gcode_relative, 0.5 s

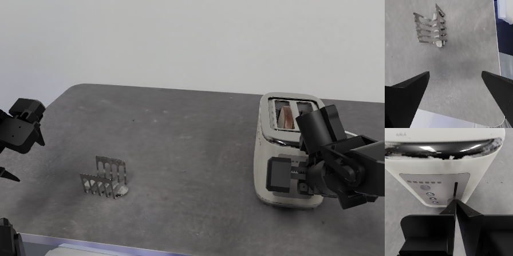R 248 -224 109, 75 1 -66, 0 -100 -1, 0. L 207 351 131, 37 -19 -91, -89 21 -41, 85. Camera -320 -71 547, 85 13 -50, 15 -99 0

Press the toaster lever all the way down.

T1 G91 G1 X0.6 Y0.3 Z-10.4
T2 G91 G1 X0.0 Y0.0 Z0.0 A0.0 B0.0 C0.0 S85.6
